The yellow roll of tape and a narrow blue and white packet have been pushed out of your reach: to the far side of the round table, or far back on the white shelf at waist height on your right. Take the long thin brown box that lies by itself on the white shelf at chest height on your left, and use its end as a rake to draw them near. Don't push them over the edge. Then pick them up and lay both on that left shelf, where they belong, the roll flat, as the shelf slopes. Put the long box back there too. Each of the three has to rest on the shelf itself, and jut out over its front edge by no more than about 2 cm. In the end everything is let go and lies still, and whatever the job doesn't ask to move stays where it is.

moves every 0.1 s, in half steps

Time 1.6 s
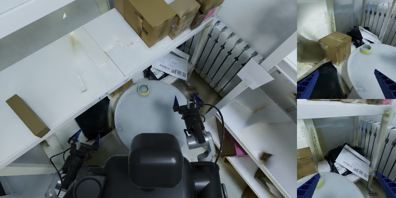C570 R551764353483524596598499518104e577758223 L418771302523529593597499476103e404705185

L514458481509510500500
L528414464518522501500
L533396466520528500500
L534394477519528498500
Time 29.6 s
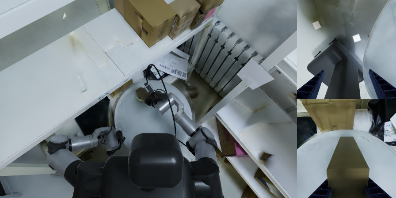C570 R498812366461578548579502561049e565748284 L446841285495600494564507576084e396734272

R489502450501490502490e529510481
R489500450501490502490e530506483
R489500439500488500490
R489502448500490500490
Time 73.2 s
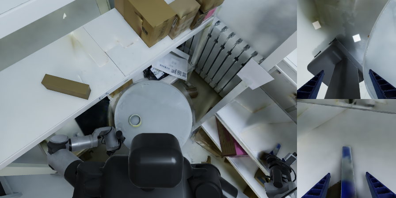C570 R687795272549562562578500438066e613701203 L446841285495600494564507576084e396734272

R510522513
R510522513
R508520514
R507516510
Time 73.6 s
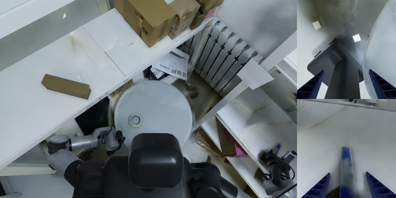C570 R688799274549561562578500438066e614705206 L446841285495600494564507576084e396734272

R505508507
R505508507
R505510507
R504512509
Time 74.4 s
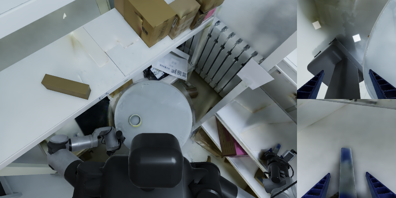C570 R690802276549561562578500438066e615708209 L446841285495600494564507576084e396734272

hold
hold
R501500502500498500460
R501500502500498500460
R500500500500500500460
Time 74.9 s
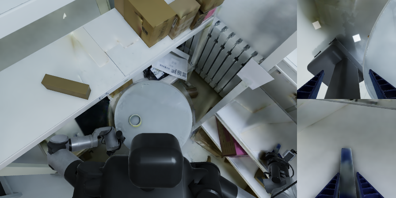C570 R690802276549561562579500438029e615708209 L446841285495600494564507576084e396734272

R500500500500500500468
R500500500500500500477
R500500500500500500477
R500500500500500500477
R498478494
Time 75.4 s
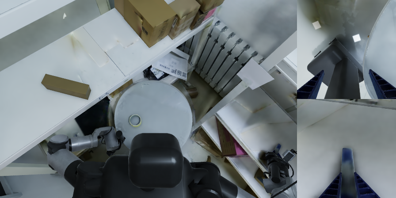C570 R690802276549561562579500438024e615708209 L446841285495600494564507576084e396734272

R494456492
R492442492
R491442493
R496466495
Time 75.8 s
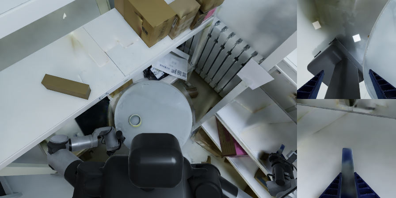C570 R688792274549561562579500438024e614699205 L446841285495600494564507576084e396734272

R500488500
R498498501
R498500501
hold
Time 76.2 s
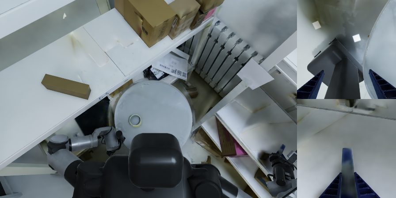C570 R688791274549562562579500438024e614698205 L446841285495600494564507576084e396734272

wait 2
R475494517499496503490
R449490533499490503490
R435486541499486503490
R455490526498490501490
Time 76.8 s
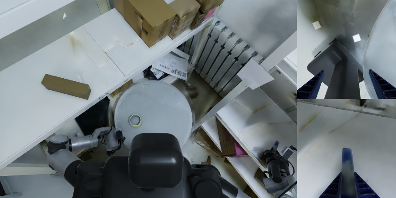C570 R679789280544563564582500443024e613695203 L446841285495600494564507576084e396734272

R454492524496490502490
R443494525494490502490
R432490534497486503490
R450492526499490503490
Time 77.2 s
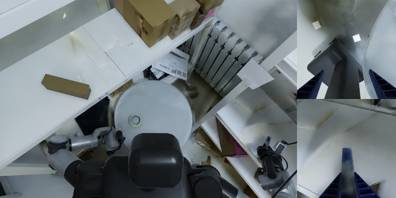C570 R668788285538565566586501449024e613692202 L446841285495600494564507576084e396734272

R452496521496490502490
R440496524494488502490
R430494530493486505490
R450496521494490502490
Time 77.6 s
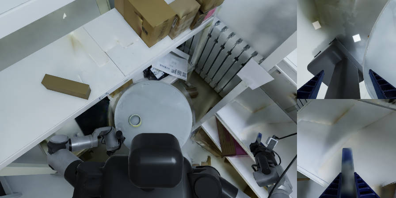C570 R657787290532568566590501456024e613689203 L446841285495600494564507576084e396734272

R450498520494490502490
R440500522494488502490
R428498531495486504490
R450500520494490502490
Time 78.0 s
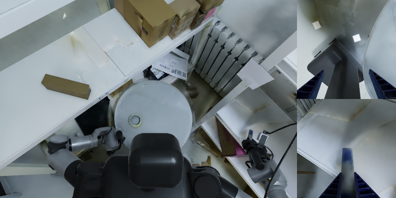C570 R646787294525571565593501463024e614688204 L446841285495600494564507576084e396734272

R448500520494490502490
R440502522493490503490
R428502529493488505490
R449502522495490504490
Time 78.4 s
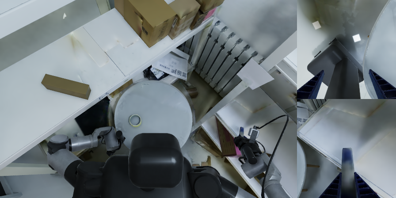C570 R634788298519575563595501469024e615687207 L446841285495600494564507576084e396734272

R449502522496490502490
R441502525494488501490
R425504533493486503490
R447504523495492504490
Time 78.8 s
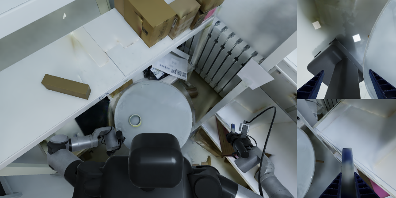C570 R623788303514578561597501477024e618687213 L446841285495600494564507576084e396734272

R448504520495492504490
R440504524494490502490
R427502532494486502490e514516538
R449502522496490502490
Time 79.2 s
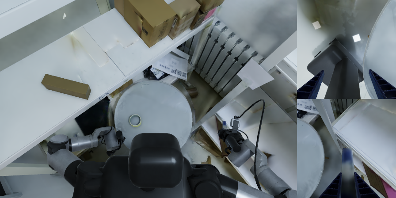C570 R611789308508580559599502483024e620689219 L446841285495600494564507576084e396734272

R449500524496490502490
R442500527496490502490
R430498535496488502490
R450500521498490501490
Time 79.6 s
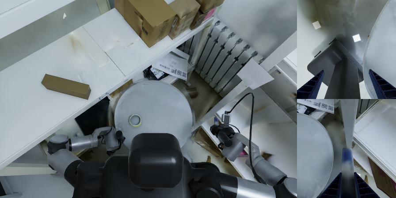C570 R600789314504582557599503490024e623690229 L446841285495600494564507576084e396734272

R452496525500490500490
R443496529498492501490
R432490538498488501490
R452494525500490500490
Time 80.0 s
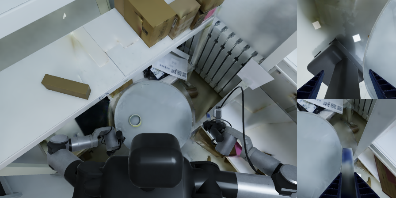C570 R589787320500582557600503496024e624692239 L446841285495600494564507576084e396734272

R455488526503492501490e502536519
R445486530501492502490
R434480539503490503490
R453486527503492501490
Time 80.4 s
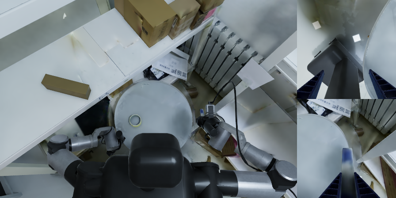C570 R579785326496582558600503501024e623701244 L446841285495600494564507576084e396734272

R455482526503494501490
R448476531504494500490
R436470539508490503490
R455480526505492502490
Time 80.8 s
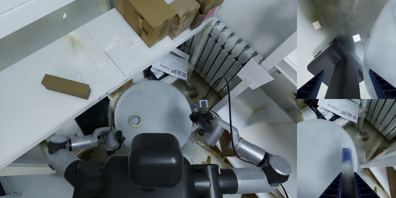C570 R569780332493580560600504506024e622709250 L446841285495600494564507576084e396734272

R459476526505494502490
R452470530507494501490
R443462535510494502490
R458474525505494502490
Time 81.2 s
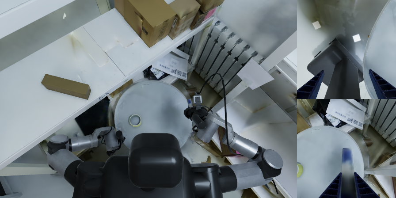C570 R560774338490577563599505510024e618715257 L446841285495600494564507576084e396734272

R446460532510494502490
R429444544512492503490e463542562
R411428551518490505490
R416426552518492505490
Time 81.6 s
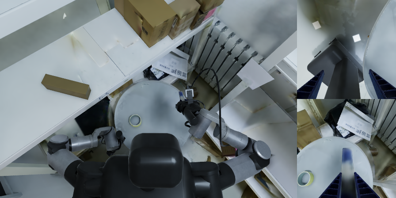C570 R546763346484570570599506516024e611721269 L446841285495600494564507576084e396734272

R415424550515492504490
R416424547515494504490
R414424544515494504490
R413426542515494504490
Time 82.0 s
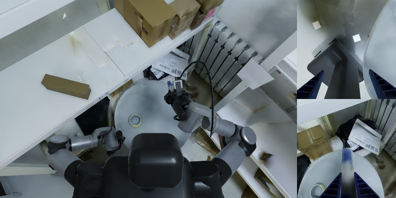C570 R528747356479562576597508521024e599722284 L446841285495600494564507576084e396734272

R413426542515494504490
R410428539513494505490
R407434538511494504490
R405436537509494505490
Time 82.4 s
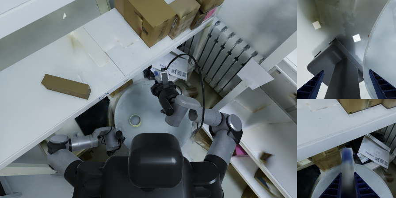C570 R510733363473554579596509526024e585719297 L446841285495600494564507576084e396734272

R418452531505496502490
R432464525504498500490
R438472523503498501490
R457480516
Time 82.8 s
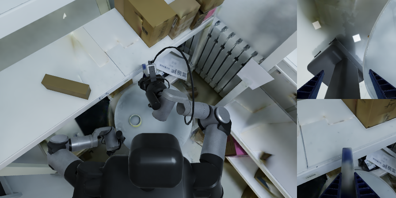C570 R496726368470552580595510529024e572715304 L446841285495600494564507576084e396734272

R455484517502498499490
R441486521502496499490e455470517
R431482521e446468517
R455488517
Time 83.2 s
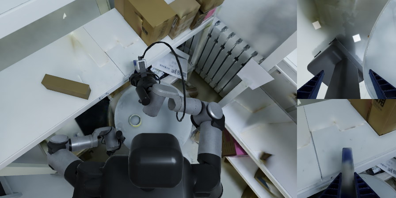C570 R484723372469551580595510531024e563710307 L446841285495600494564507576084e396734272

R451494517497498499490
R441496521
R429494522497496499490
R453498518
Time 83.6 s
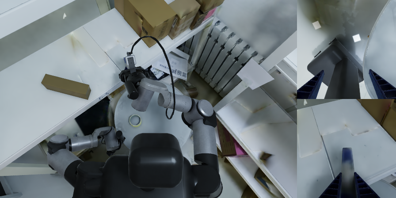C570 R473722375467553578594510532024e552707308 L446841285495600494564507576084e396734272

R456502519497498499490
R443506525
R436506523497496499490
R454506520
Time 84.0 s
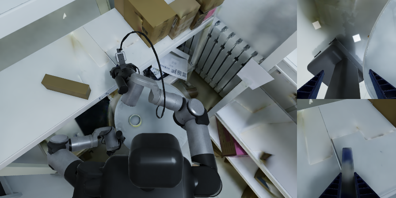C570 R461722379466554576593511534024e542704308 L446841285495600494564507576084e396734272

R471514515
R477522512e484484498
R482524510499500498490e489482500
R489516509
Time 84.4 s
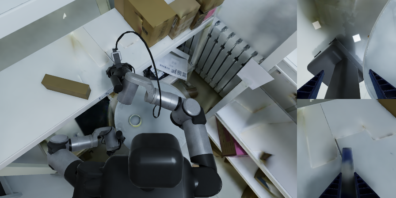C570 R457726381466555576593510535024e538701307 L446841285495600494564507576084e396734272

R490514507
R491508504
R497508503
R499512503e505486502
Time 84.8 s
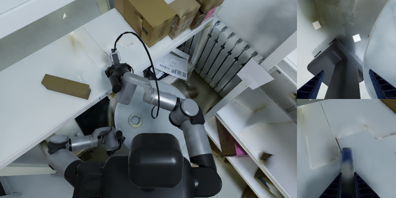C570 R455728382466555576593511534024e537701307 L446841285495600494564507576084e396734272

R498516501e508486503
R502512504
R499510503
R501506502
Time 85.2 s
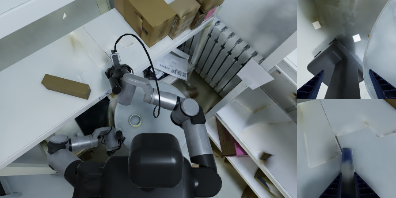C570 R455730382466555576593510535024e538700307 L446841285495600494564507576084e396734272

R501504502
hold
hold
R500502500500498500527
R500502500500500500527
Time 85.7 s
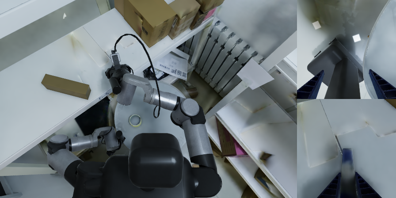C570 R455731382465555576593510535037e538700307 L446841285495600494564507576084e396734272

R503502501500500500522
R500500500499500498505
hold
hold
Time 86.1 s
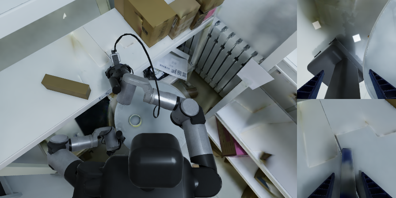C570 R455731382466555576593510535050e538700307 L446841285495600494564507576084e396734272

hold
R511480480
R520462461
R520448450
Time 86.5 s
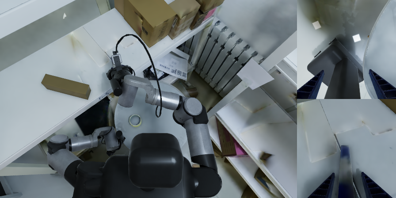C570 R458727377467556576594509534050e541698308 L446841285495600494564507576084e396734272

R519448448
R520446450
R520448450
R509466470
